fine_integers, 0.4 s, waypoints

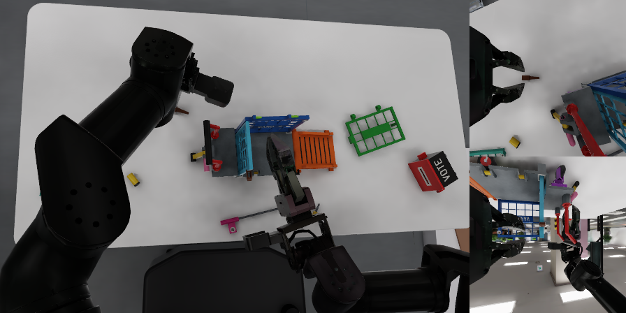R 446 -15 160, 96 29 0, 0 0 100, 23. L 560 204 20, 0 0 -100, -96 30 0, 35. Camera 300 194 843, 15 -18 -97, -3 -98 18
44640,-1513,16006,10561,14212,14236,2261,56023,20368,2039,18632,-25277,-74,3500

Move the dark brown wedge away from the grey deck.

44690,-1488,16034,10540,14233,14225,2324,55824,20373,1439,18603,-25281,-88,0
